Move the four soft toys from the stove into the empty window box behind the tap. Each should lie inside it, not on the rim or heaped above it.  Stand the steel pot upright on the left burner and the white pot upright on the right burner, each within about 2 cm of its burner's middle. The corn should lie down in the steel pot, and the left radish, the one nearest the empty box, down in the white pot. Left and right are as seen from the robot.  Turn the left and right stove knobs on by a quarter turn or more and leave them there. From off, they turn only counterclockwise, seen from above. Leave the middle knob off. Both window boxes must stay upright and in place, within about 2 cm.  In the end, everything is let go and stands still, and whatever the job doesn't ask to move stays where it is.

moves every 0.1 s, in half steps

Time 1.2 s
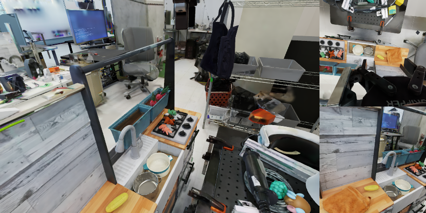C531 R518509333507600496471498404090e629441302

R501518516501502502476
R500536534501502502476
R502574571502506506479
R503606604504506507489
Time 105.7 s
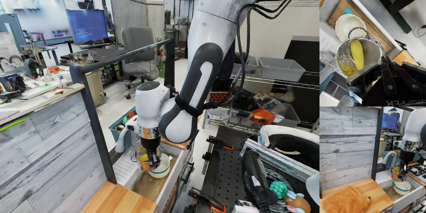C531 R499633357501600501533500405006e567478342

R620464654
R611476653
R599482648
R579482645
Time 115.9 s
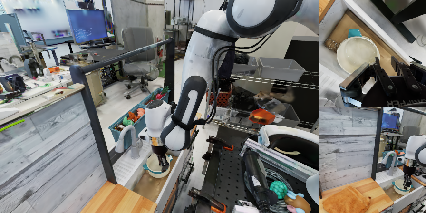C531 R509661371510599498529495404034e561500353

R491578518504496501492
R489566518504496501495
R489558518504496501500
R489546518506494500500
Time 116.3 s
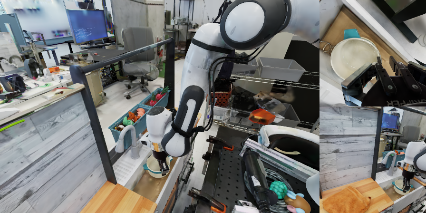C531 R509668371510599497528494404028e560506354

R489538518506494500500
R489530516506494500500
R490524516506494498500
R490520516506494498500
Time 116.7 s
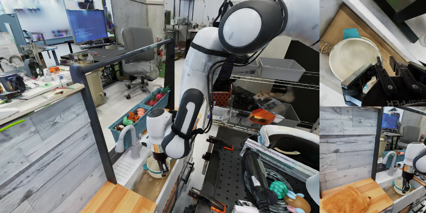C531 R509670371510600497528494404028e560509354

R492518515506494498500
R492518515506494498500
R494518515506494498500
R495518510504496499500
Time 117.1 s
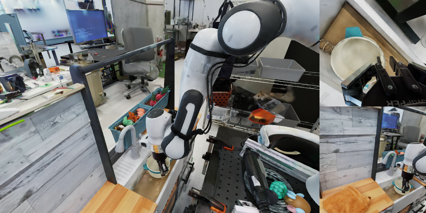C531 R508671372510600499530496405028e559510354

R496514508
R497508503
hold
hold
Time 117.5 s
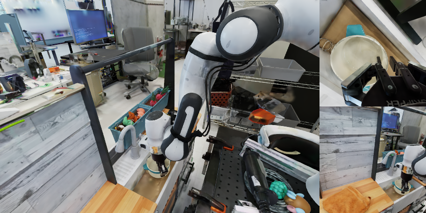C531 R507673373509600500532497405028e559512353

R502494499
R504494499
R506494498
R506494498
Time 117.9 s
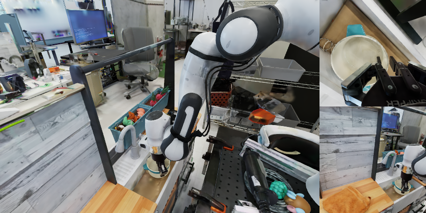C531 R507673373509600500531497405028e559512353

R506494498
R504494499
R504494499
R502494499
R502494499
R502494499
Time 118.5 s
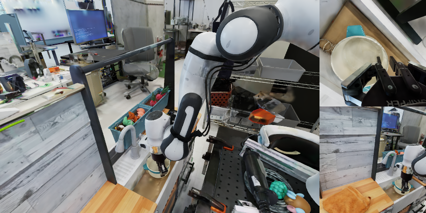C531 R507673373510600500531497405028e559512353

R501496497
R503496497
R503498497
R503498497
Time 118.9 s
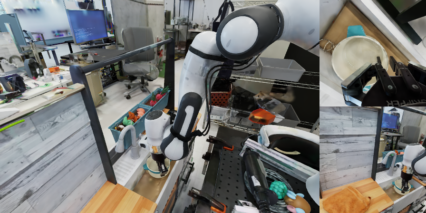C531 R507673373510599500531497405028e559511353

R503500497
hold
hold
hold
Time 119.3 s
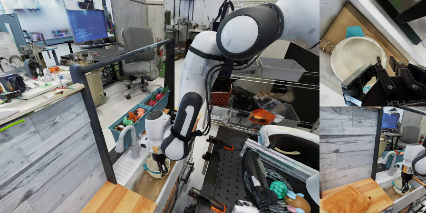C531 R508673373510599500531496405028e559511353

R498500501500500500472
R498500501500500500472
R498500501500500500475
R498500501500500500486
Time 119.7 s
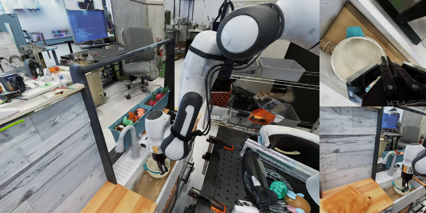C531 R508672373510599500531496405007e559511353

R500502500500500500493
R499504498500500500493
R499502498500500500494
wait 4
R505488496
R512472492
R516436491
R516402491501498504493
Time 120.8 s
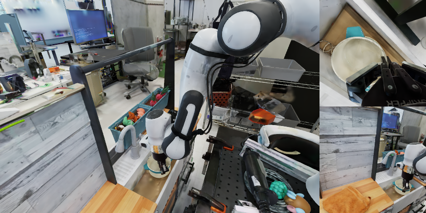C531 R509670372511599499531496405007e560507353

R511364494500498506493
R509338495501498510493
R509324495499498511493
R513320496499496511493
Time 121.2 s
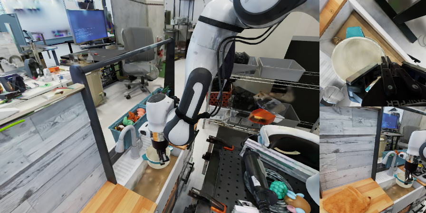C531 R508650372507600500531498405007e565491352

R521324508499496511494
R530330520499494509494
R544352557498494507494
R552370588497494505494
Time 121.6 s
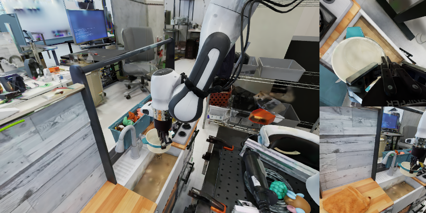C531 R510628377502600501533500405007e576474351

R561410623497496503494
R563444641
R560472651
R550488654
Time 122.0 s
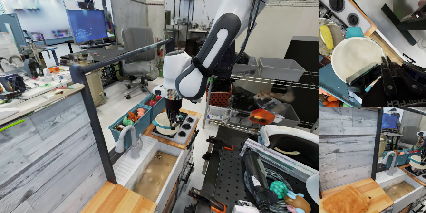C531 R522619398503600502533501406007e587469355

R541492657497496503494
R532498662497496505494
R528504661496498506494
R526508664496498506494
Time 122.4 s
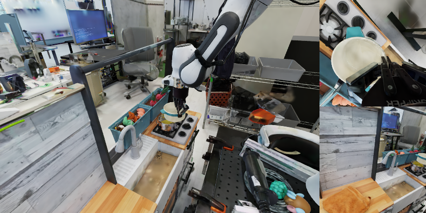C531 R531616420504600502533501406007e593472362

R525510660496498506494
R523512659496498506494
R519514649496496506494
R515516642496496506494
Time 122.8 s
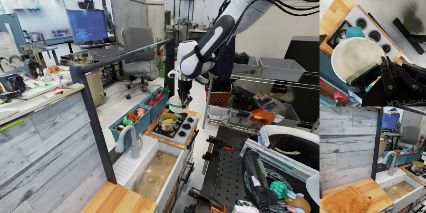C531 R539616441504600502533501406007e597478369

R508534628496498508494
R502552615496498508494
R491574589496498508494
R483590569496498506494
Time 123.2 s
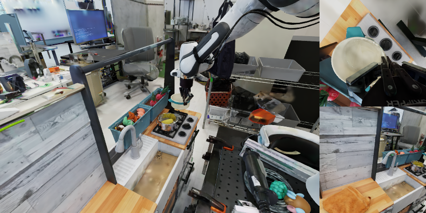C531 R542619454504600501533500406007e598487375

R476596550497498505494
R475592538497496505494
R475580531499496504494
R476570531
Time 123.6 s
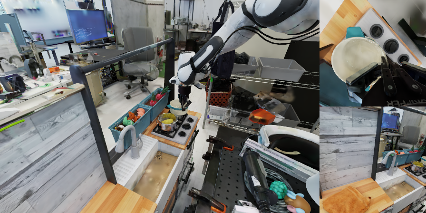C531 R541633457503600499533498406007e596499379

R478556530
R480548530
R484538528504496505494
R486530528504496505494
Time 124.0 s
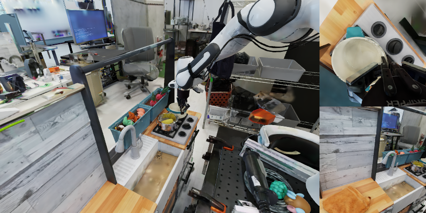C531 R539639458503600499533498406007e595505380

R487520525504498505494
R489514525
R489512523
R489510523
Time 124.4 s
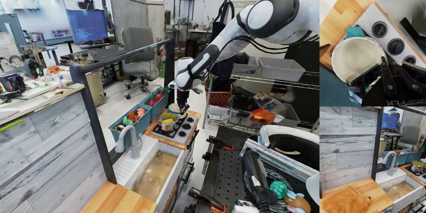C531 R539640458503600499533498406007e595506381

R490510520
R489510518
R492510513
R496506508
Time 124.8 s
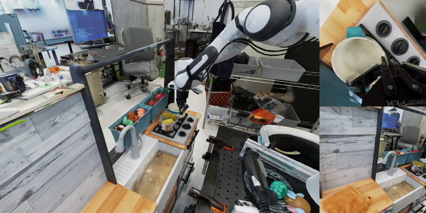C531 R538641461501600500534500406007e594508381

R497502503
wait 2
R501498497
R503498497
R503498497
R503498497
R503498497
R503498497
R503498497
R503498497
R503498497
R503498497
R503498497
R501498497
R501498497
R501498497
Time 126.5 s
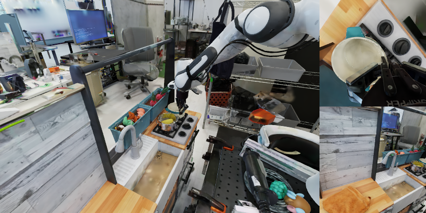C531 R537641461500600501534500406007e594509381

R501498497499500498520
R501498497499500498520
R501498497499500498519
R501498497499500498509
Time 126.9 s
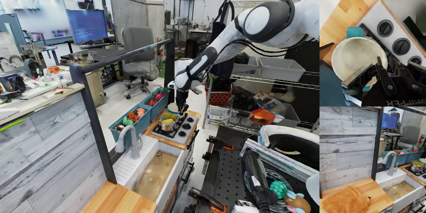C531 R537641461500600501534500406026e594509381

R501498497
R501498497
R501498497
R501498497
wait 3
R502480499
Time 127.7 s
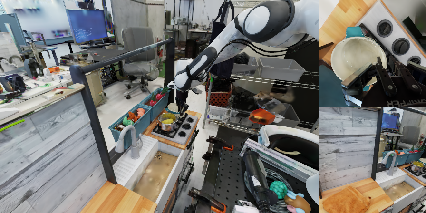C531 R538641461501600500534500406027e593508380

R502460499
R495422497
R490390495
R461378490499522515519
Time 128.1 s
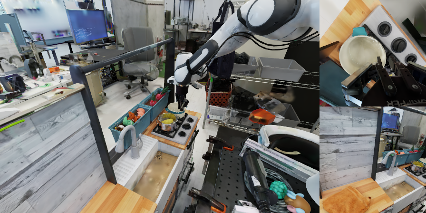C531 R537631462501600501534501406028e594502379

R435376481499544530519
R411388472499562542516
R398400472501570548506
R396412473504572549500
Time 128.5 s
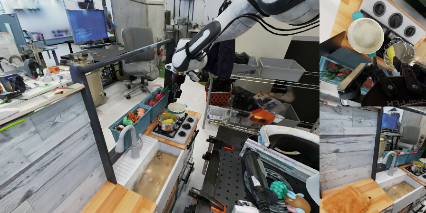C531 R523614460484599504505505400046e595490376

R398418477503570547500
R409426479502564544500
R419430484502558539500
R434440490502550533500
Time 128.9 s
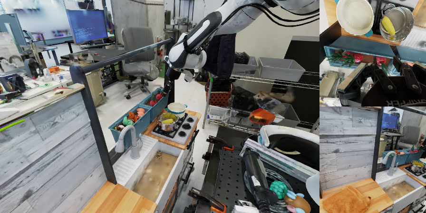C531 R511604457468594511477504403046e595484372

R443448493503542528500
R456460495503532522500
R466470500502524518500
R478480503502516512500
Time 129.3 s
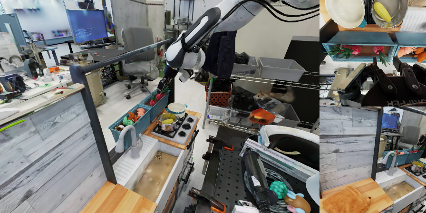C531 R504598455461590518460501408046e594481370

R487486506502510508500
R490490509502506506500
R492492509502506506500
R492492509502504506500
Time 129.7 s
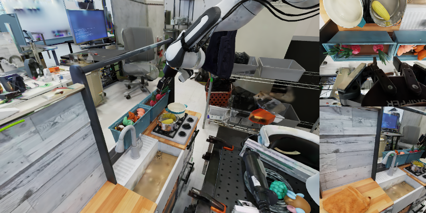C531 R503597455460590519458500409046e594480369

R492494509504504505500
R492494507
R493498504
R494500502
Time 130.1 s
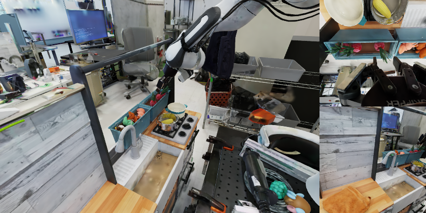C531 R503596456459589521456501410046e594480369

hold
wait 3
R490520503
R483538506
R472560511
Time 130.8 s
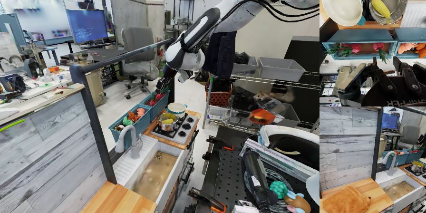C531 R502598455459589520456500410046e593482370

R463578516
R458582526
R458580533
R462566538
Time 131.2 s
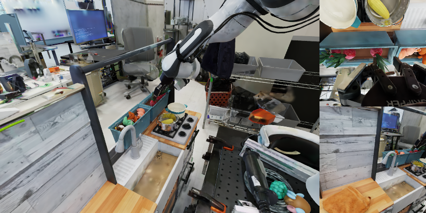C531 R498608454459589519456499410046e590489372

R468554538
R474540536
R481530532
R486520528
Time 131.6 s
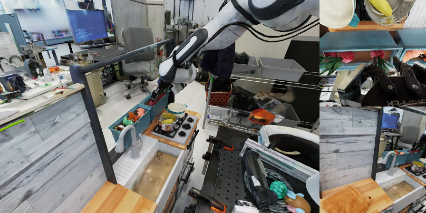C531 R495613456458589520456499410046e587495374

R491514524
R492510521
R495510518
R495510518
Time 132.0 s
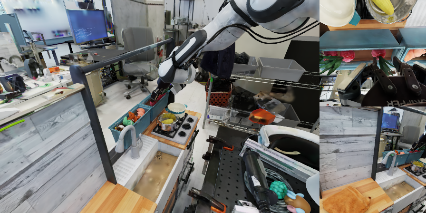C531 R494614458458588520456500410046e587497374

R496510514
R499508509
R499506504
hold
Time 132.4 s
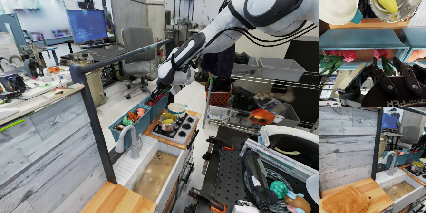C531 R493615459458588522456501410046e586499374

hold
R503496497
R503496495
R503498495
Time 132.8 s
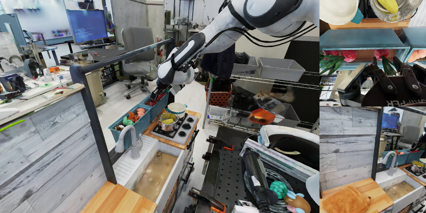C531 R493615460459589521456501410046e586499374

R503498495
R503498495
R503498497
R503498497
R503498497
R503498497
R503498497
R503498497
R503498497
R503498497
R503498497
R503498497
R501498497498500501460
R501496497498500501460
R502498499500500500460
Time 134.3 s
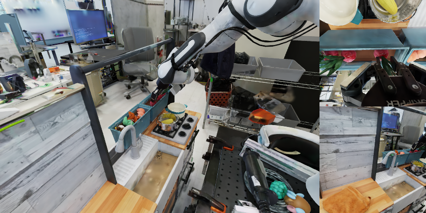C531 R494615459459589521456501410032e586499374

R502498499500500500468
R499500498500500500479
R499500498500500500489
R498500501500500500492
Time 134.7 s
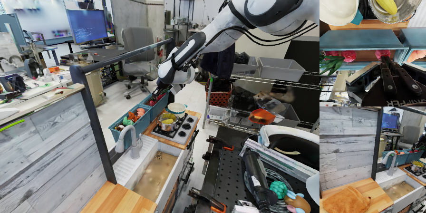C531 R494615459459589521456501410008e586498374

R498500501500500500492
R498500501500500500492
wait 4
R501480502
R503458503
R515424506
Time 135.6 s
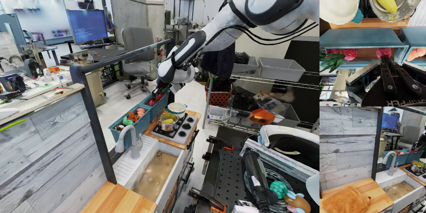C531 R494612460459589521456501410008e587497374

R527398506
R574420520498506494492
R618452533496512489492
R653496543497516484492
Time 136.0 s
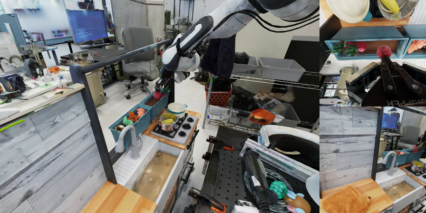C531 R500601463461589522454502411008e590489372

R667528548498518482492
R655556544498520482492
R635572540498520482492
R595586532500512487492
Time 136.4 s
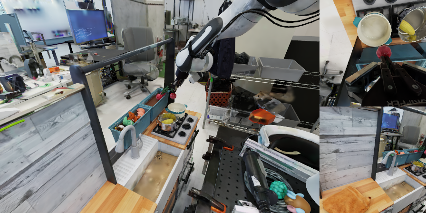C531 R527608472473593524445505417008e596487374

R559598527502506493492
R524608522
R504614526
R489606531508498504492
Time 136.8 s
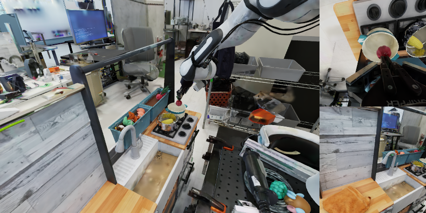C531 R535621471477595521443504418008e596492377

R482598535508498504492
R480582536509498503492
R480570536509498503492
R480554534509496503492
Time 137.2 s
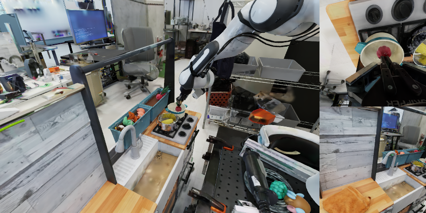C531 R535632472477595521442504419008e595501379

R479542532509496503492
R480528530509496503492
R479520526509496503492
R480514523509496503492
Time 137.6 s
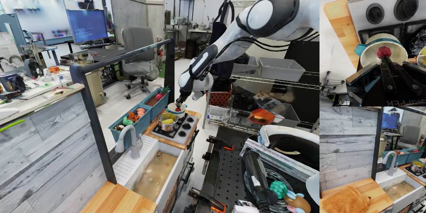C531 R535635473477595521442504419008e595504380

R482512523509496503492
R483512520509496503492
R483514520509496501492
R487514517507496502492
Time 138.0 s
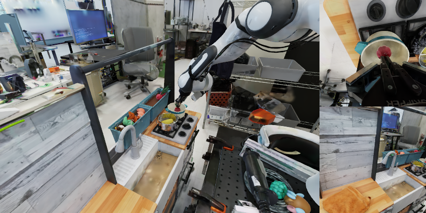C531 R533635474476594523442505418008e594506380

R489512512504496501492
R495508510
R500502506
R501496504
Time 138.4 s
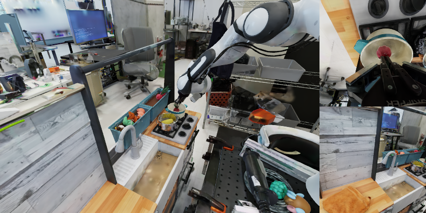C531 R532637475475594525444507418008e594509381

R502494499
R503496497
R504498494
R504498494
R504498494
R504498494
R504498494
R504498494
R504498494
R504498494
R504498494
R504498494
R503496495
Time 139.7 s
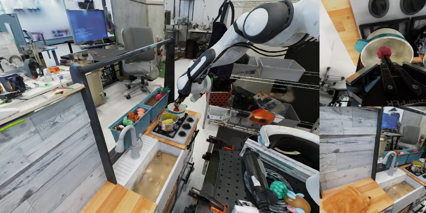C531 R532637476475594525444507418008e594509381

R503496497
R501496497
hold
hold
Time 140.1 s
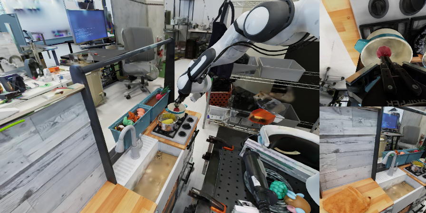C531 R532636475475594525444507418008e594508381

hold
hold
hold
R501500502500502500538
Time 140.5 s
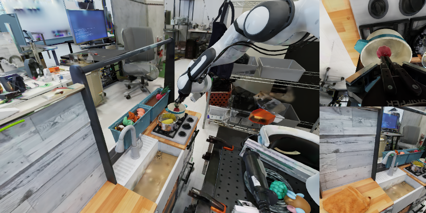C531 R532637475475594524444507418008e594508381

R501500502500502500538
R501500502500502500536
R498500501500502500526
R498500501500502500516
